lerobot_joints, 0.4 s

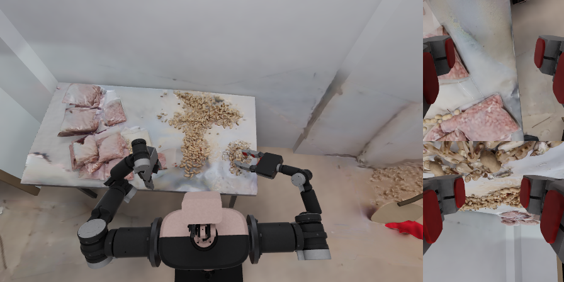R joints -88 71 -99 114 58 -63 -40, 515 -220 71, 50 71 -50, -81 59 3, 76. L joints -144 -91 140 -103 -50 134 31, 381 296 116, 4 6 -100, -96 29 -2, 106. Camera -103 -20 1335, 51 -2 -86, -3 -100 0
{"right_j1.pos": -88.2, "right_j2.pos": 70.5, "right_j3.pos": -98.7, "right_j4.pos": 113.9, "right_j5.pos": 58.1, "right_j6.pos": -62.9, "right_j7.pos": -39.9, "right_grip.pos": 72, "left_j1.pos": -143.7, "left_j2.pos": -91.2, "left_j3.pos": 139.9, "left_j4.pos": -103.2, "left_j5.pos": -49.5, "left_j6.pos": 133.7, "left_j7.pos": 30.7, "left_grip.pos": 100}

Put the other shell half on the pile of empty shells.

{"right_j1.pos": -80.3, "right_j2.pos": 58.9, "right_j3.pos": -91.5, "right_j4.pos": 117.2, "right_j5.pos": 66.5, "right_j6.pos": -78.1, "right_j7.pos": -32.4, "right_grip.pos": 96, "left_j1.pos": -143.7, "left_j2.pos": -91.2, "left_j3.pos": 139.9, "left_j4.pos": -103.2, "left_j5.pos": -49.5, "left_j6.pos": 133.7, "left_j7.pos": 30.7, "left_grip.pos": 100}
